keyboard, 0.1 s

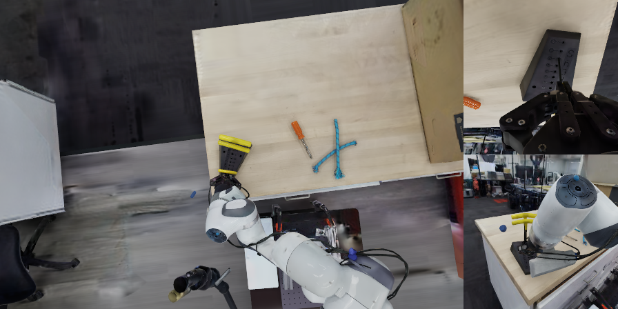R -19 1182 1, 9 81 58, -99 0 15, 5. Camera 1271, 0 100 7, 100 0 0

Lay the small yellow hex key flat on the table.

> r3 x5
